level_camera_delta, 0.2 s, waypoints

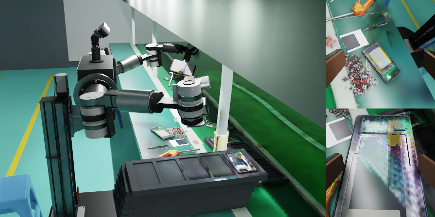R 171 669 1661, 25 78 57, 96 -16 -21, 73. L 78 599 2016, -33 71 -62, -94 -24 23, 74. Camera 878, 0 34 94, 100 0 0

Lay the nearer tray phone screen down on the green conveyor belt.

R509495530511516509485 L500500500500500500500
